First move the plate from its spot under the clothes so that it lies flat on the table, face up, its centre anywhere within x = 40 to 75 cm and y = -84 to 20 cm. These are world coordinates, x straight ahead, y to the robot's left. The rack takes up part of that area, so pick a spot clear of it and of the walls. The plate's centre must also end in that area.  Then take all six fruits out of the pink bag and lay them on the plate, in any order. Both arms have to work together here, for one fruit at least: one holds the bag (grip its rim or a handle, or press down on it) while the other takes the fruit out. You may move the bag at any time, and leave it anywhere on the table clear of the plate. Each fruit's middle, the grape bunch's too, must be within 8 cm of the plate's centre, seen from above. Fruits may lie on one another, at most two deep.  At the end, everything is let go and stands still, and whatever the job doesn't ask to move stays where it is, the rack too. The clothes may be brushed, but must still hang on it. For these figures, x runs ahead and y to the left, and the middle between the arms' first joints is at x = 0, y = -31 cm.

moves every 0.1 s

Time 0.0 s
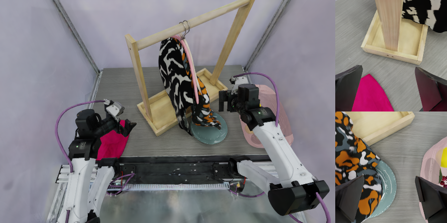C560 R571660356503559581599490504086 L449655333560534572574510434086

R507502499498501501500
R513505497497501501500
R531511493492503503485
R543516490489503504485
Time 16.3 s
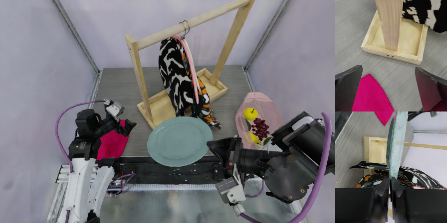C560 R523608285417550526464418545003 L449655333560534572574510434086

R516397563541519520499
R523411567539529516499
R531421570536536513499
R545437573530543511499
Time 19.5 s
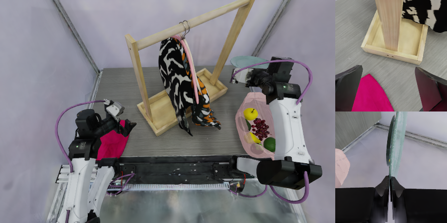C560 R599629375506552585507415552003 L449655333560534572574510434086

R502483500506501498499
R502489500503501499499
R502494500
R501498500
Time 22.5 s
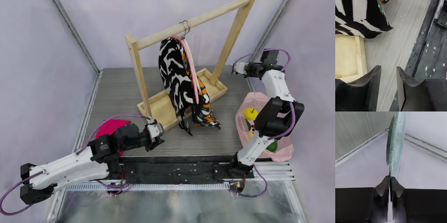C560 R618661411505568574508426567003 L489661308583542536537506407024

R498549532495494500499 L564484481500509491486
R496546524495495500499 L559477483501508489486
R494544519495495500499 L554470485501507487495
R492541508493495500499 L541469490501504487491
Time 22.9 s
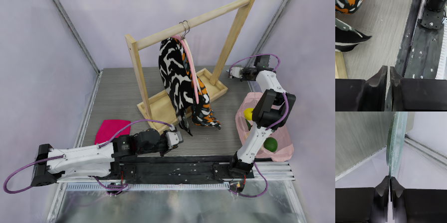C560 R620679417503574567507433574003 L506667301585546524525505403003

R491539501492496500499 L531467494501503487500
R491535492491496500499 L520470499501501488500
R490540481487497501499 L513474500501500490500
R489549476485497501499 L510476500500499491500
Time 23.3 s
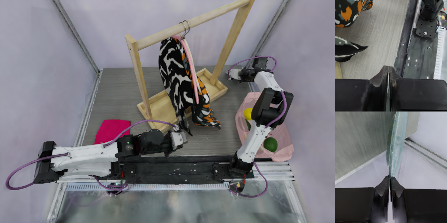C560 R621684419503575566504434575003 L511664299588542522523504403000

R489559473482498502499 L508478500500499492500
R489565472481498503499 L508479500500499493500
R488571471479499504499 L508480500500499493500
R487573470478499504499 L507481500500499494500
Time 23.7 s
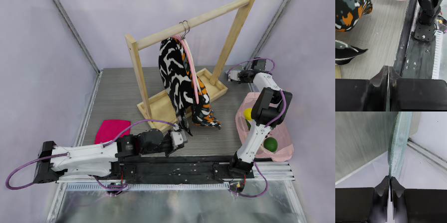C560 R622687420504574567503433574003 L512662299589539522523503403000

R486574469478499504498 L505487500500500495500
R485570467478499505498 L502494501
R484565466478499505498
R484560466478499505497
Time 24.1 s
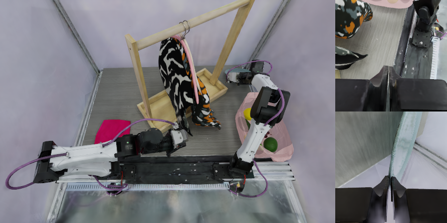C560 R622692421505576565503434575005 L514658299591535522523502403000

R483556465479498505497 L498502500
R483555465479498505497 L498502501
R483554466479498505497 L498502501
R483554465479498505497 L498502501
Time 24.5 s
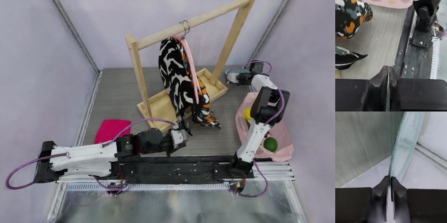C560 R622694420505577564503436577005 L514658299591535522523502403000

R483551467480498505497 L499502500
R485541470483498505532 L499502500
R487525477487499504531 L499502500
R491511485492499503526 L499502500
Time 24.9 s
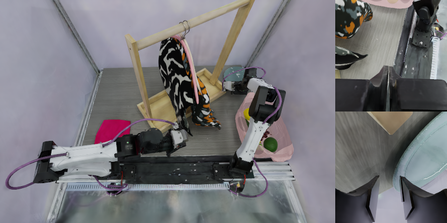C560 R617711410500588548504452588035 L514658299591535522523502403000

R500487502 L499502500
R505479509506501500500 L499502500
R505479509506501500500 L499502500
R505480509506501500500 L499502500
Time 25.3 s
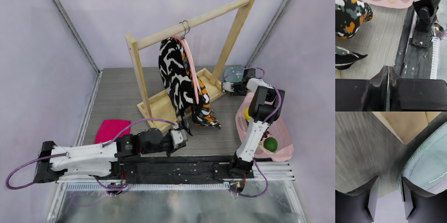C560 R617711410500589546504454589036 L514658299591535522523502403000

R504481508505500500500
R504482508505500499500 L499502500
R503483508505500499500 L499502500
R503487506504501499500
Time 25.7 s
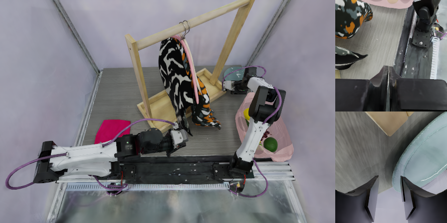C560 R617708411499587548504452587036 L514658299591535522523502403000

R502494504 L499502500
R502500503 L499502500
R502502502 L499502500
R502502502 L499502500
R502503501 L499502500
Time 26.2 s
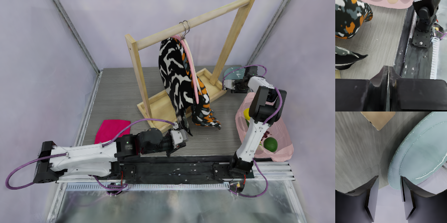C560 R617706412500587550503450587036 L514658299591535522523502403000

R501503501 L499502500
R501504500 L499502500
R500505499 L499502500
R500505499
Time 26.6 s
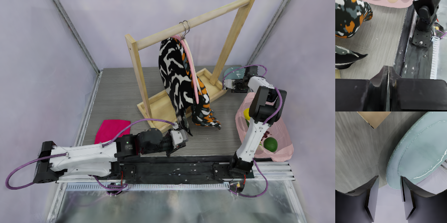C560 R617705412500586551503449586036 L514659299591535522523502403000

R500505498
R500505498
R500505498
R500505498
R500505498
R500504498
R500504498
R500504498
R500504498
R500504499
R500504499
R500504499
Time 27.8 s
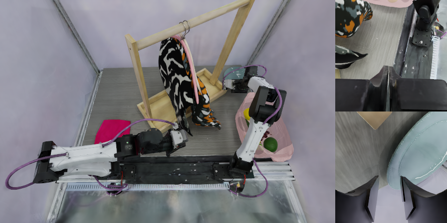C560 R617706412500586550504450586036 L514659299591535522523502403000

R500502499
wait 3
R500494499
R500488499499500500500
R500473498497500501500
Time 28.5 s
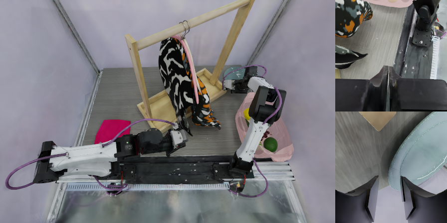C560 R617706412500587549504451587036 L514659299591535522523502403000

R500456498495500501500
R500442496494500501500
R499440489492501502500
R497447478492511508505 L508500501501500499500
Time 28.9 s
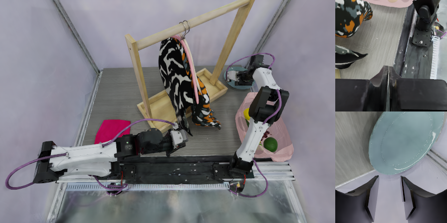C560 R618688415500587550505450587037 L514659299591535522523502403000

R496452470494522514505 L516500501
R496456463496531519509 L537499503502501495500
R497453461499537521506 L556497505502502492500
R498448458503539522510 L574490508503502487500
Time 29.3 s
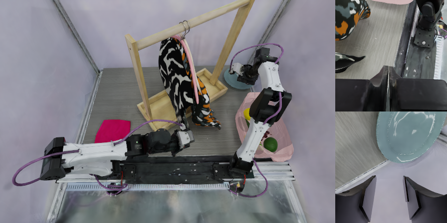C560 R618681409500589545530457585046 L519664300590538522523502403000

R499444456506540522506 L585478508504503482500
R499451452509538524512 L591471510505503479500
R497465449511536528508 L592470511505503478500
R496484447511532530512 L590474514504502481500
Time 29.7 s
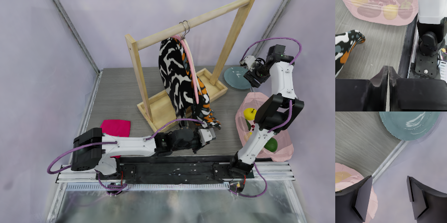C560 R620669395501587550567462564059 L543667304593531522522502402000

R497491453513530529507 L589479515504501484500
R497492457516529528513 L586483517503500486500
R497491459518529528509 L583487518503500488500
R497490460520529528513 L576493518502500490500
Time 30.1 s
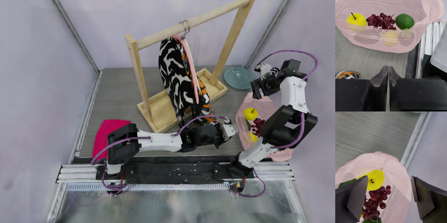C560 R622672374496582557594483531074 L572667311595520522522503403000

R498488462521528527508 L572496518502499492500
R498488470519524524510 L564498517501499493500
R496488476517520521505 L557500515501499495500
R495489488514513516505 L544503512
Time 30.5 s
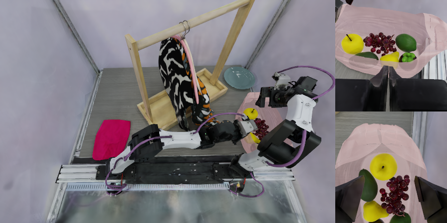C560 R625672361498573568600502500084 L592667316597513523523503403000

R493491493511508512500 L535505510
R492490500509503507500 L523506507
R493490503507500504500 L516504506
R493490504506498502500 L509504504
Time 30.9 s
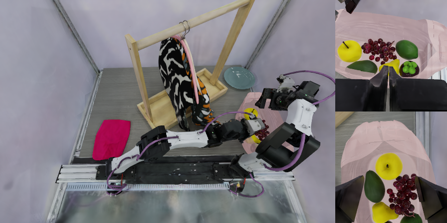C560 R623672359497570571599510494086 L599668317597513523523503403000

R494490503506498500500 L506503504
R495491503505498500500 L504502503
R496491503505498500500 L504501503
R496492502504498500500 L504501503
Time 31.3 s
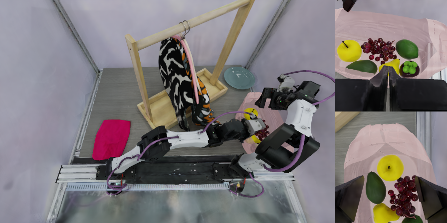C560 R623670360496568573599510495086 L599669317596514523523503403000

R497495501503498500500 L504500503
R498498500 L504501503
L502501502
L501501502
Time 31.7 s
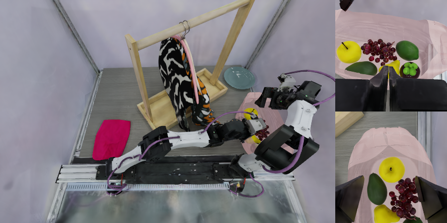C560 R622669360495566575599511497086 L600669318596513523523503403000

R501502500
hold
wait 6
R500507500500500499500 L500504499
R500512501501499499500 L500507499
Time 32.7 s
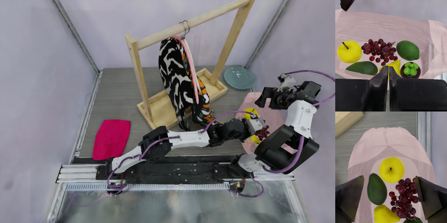C560 R622670360495566575599511497086 L600669318596513523523503403000

R499525502504498499500 L500518498499500503500
R499533504507496499500 L500528496499501505500
R499542506508497498500 L500534495498501506500
R500544510508497497500 L500535494498501506500
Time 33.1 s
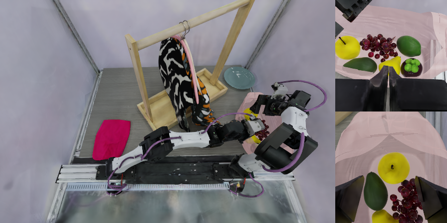C560 R620683359493566575599513498086 L601674318596516523523503403000

R502543514507498496500 L499529494499501505500
R503541515506498496500 L498524494499501505500
R503534515505499496500 L498524494499501505500
R501526514505499496500 L498524494499501505500
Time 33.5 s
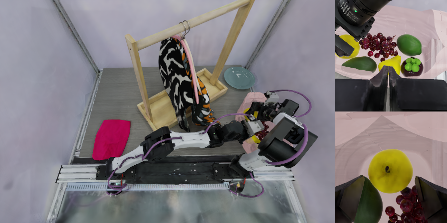C560 R620698359493565576599512499086 L601675318596516523523503403000

R500518514505499497500 L497523494499500505500
R500515512504499497500 L497524494499500506500
R500511509503500498500 L497524494499501506500
R499508507 L497524494498501506500
